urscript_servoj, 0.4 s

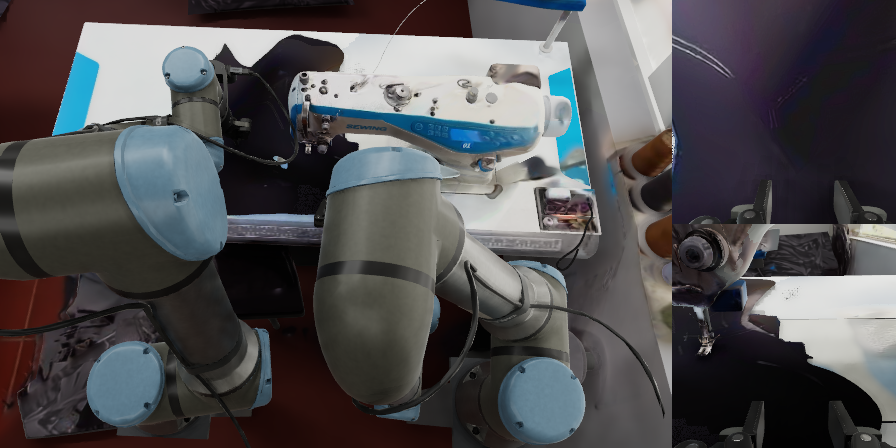R joints -4 -130 -152 24 23 77, 403 -18 29, 93 -1 -37, -1 -100 0, 45. L joints -79 -105 -126 -29 89 10, 519 256 27, 20 1 -98, 0 -100 -1, 45. Camera -30 8 967, 36 0 -93, 4 -100 2
servoj([-0.0756, -2.2746, -2.6453, 0.4144, 0.4049, 1.3495]) # right
rq_move(123) # right
servoj([-1.3850, -1.8329, -2.2033, -0.4980, 1.5572, 0.1787]) # left
rq_move(124) # left

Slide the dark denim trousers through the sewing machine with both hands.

servoj([-0.0756, -2.3037, -2.6413, 0.4398, 0.4049, 1.3496]) # right
rq_move(254) # right
servoj([-1.3847, -1.8481, -2.2013, -0.4933, 1.5567, 0.1789]) # left
rq_move(255) # left
